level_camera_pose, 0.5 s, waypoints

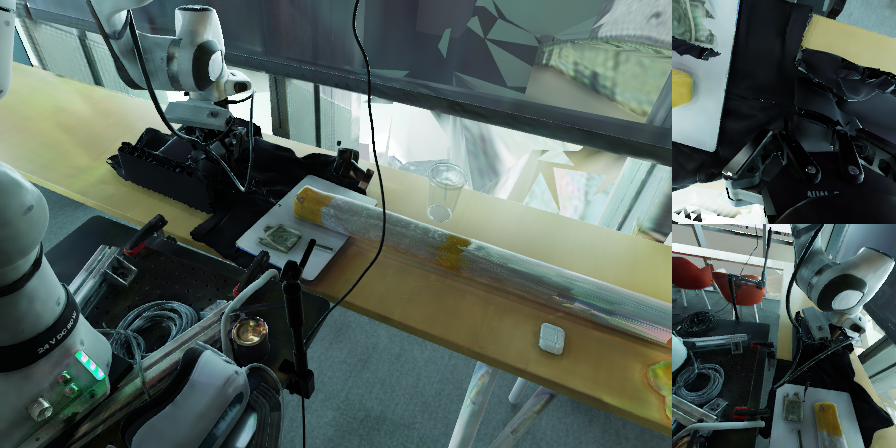R -270 646 931, -1 100 -3, -98 -1 21, 51. Camera 745, 0 67 74, 100 0 0
R433661483499600497402499521051

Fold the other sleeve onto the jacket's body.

R432662484498600497402499520051
